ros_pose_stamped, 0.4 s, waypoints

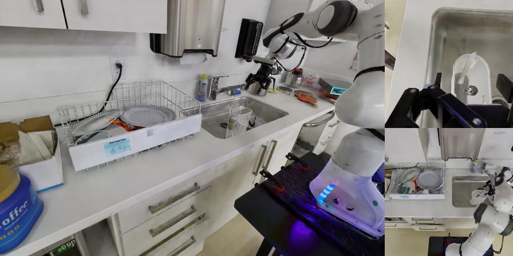R 580 -244 336, -1 60 -80, 100 2 0, 80. Camera -38 701 669, 66 -56 -50, -60 -79 9
pose: {position: {x: 0.5802, y: -0.2439, z: 0.3358}, orientation: {x: -0.662, y: -0.679, z: -0.223, w: 0.227}}
gripper: {position: 0.0796}

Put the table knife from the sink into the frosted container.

pose: {position: {x: 0.5743, y: -0.2421, z: 0.3311}, orientation: {x: -0.668, y: -0.681, z: -0.207, w: 0.217}}
gripper: {position: 0.0802}
